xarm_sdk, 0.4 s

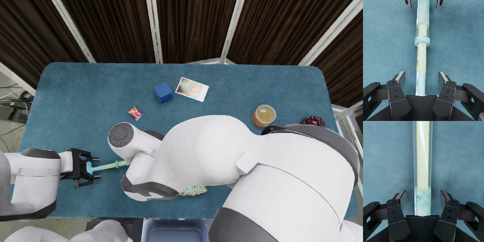R 301 158 26, 0 0 -100, -96 -28 0, 55. L 251 331 31, 15 -49 -86, -96 -29 0, 55. Camera 153 -2 864, 36 1 -93, 6 -100 1
right.set_servo_cartesian([301.2, 158.0, 26.1, -180.0, 0.0, -73.9])
right.set_gripper_position(546)
left.set_servo_cartesian([251.2, 331.2, 30.9, -179.7, -30.7, -73.5])
left.set_gripper_position(550)

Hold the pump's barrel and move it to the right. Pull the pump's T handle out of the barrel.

right.set_servo_cartesian([301.3, 159.1, 23.9, -180.1, 0.0, -74.0])
right.set_gripper_position(550)
left.set_servo_cartesian([252.1, 334.2, 29.0, -180.0, -30.1, -73.9])
